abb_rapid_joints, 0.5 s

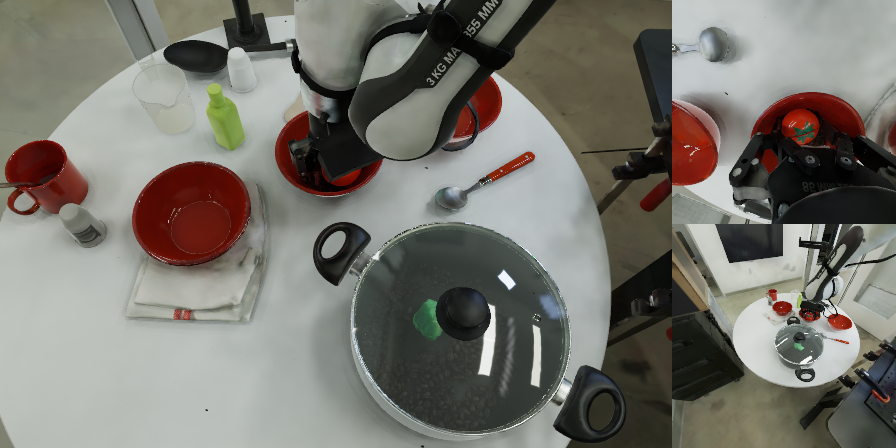R joints -10 57 -1 -99 -1 157 50, 618 -121 26, 1 0 -100, 86 51 1, 72. Camera 580 302 667, 5 -46 -89, -100 -7 -2
MoveAbsJ [-10.4,57.5,-0.9,-99.2,-1.3,157.3,50.3], vmax, fine, tool0;
g_MoveTo 72.0;

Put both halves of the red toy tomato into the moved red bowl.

MoveAbsJ [-10.4,56.9,-0.9,-99.9,-1.3,157.1,50.2], vmax, fine, tool0;
g_MoveTo 71.8;
